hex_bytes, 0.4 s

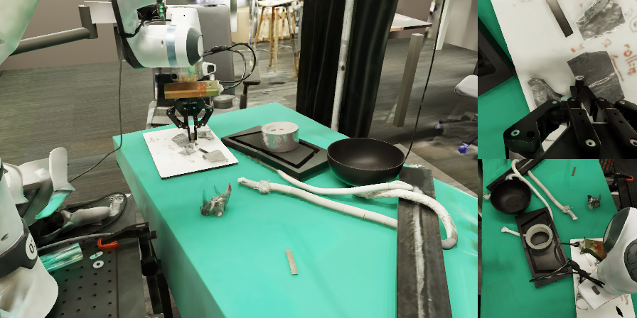R -135 491 981, 3 100 -5, -99 3 -13, 9. Camera 493, 0 50 86, 100 0 0

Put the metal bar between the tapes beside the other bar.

85C7E56387EA7FB800FFF
